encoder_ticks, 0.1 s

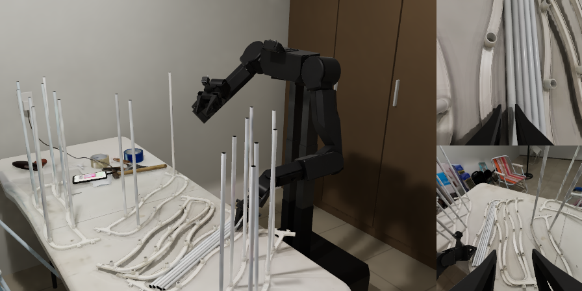R joints -40 24 54 -128 -26 -41 70, 424 -35 412, 77 45 -45, 49 -87 -4, 42. L joints 8 -19 -20 79 50 31 -31, 452 249 28, 63 -5 -78, 36 -87 34, 16. Camera 1376 1486 921, -53 -78 -34, -83 56 0
1593,2318,2657,595,1748,1579,2839,42,2138,1837,1815,2947,2622,2401,1695,16

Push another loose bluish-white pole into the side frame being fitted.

1593,2318,2657,595,1748,1579,2839,42,2128,1850,1813,2937,2628,2404,1700,16
